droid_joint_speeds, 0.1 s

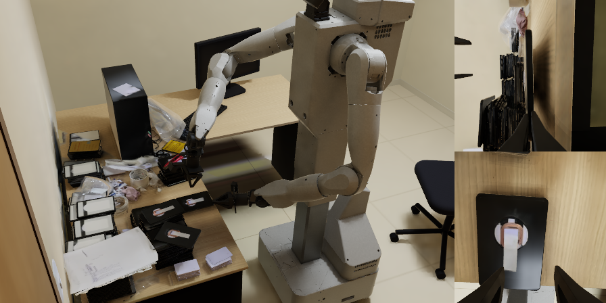R joints -61 -28 93 78 -131 -31 -58, 611 -46 110, 18 1 -98, 5 -100 0, 45. L joints 11 25 -65 -72 -44 25 -35, 516 14 20, 94 -33 -8, -9 0 -100, 3. Torso joints -169. Base. Head 0 50. Camera 1000 1489 1349, -28 -77 -56, -94 34 0

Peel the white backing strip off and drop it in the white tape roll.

[0.29, 0.12, -0.28, -0.12, 0.20, 0.01, 0.00, 0.51, 0.00, -0.03, 0.00, 0.07, 0.00, -0.02, -0.02, 1.00, 0.000, 0.000, 0.000, 0.00, 0.00, 0.00]
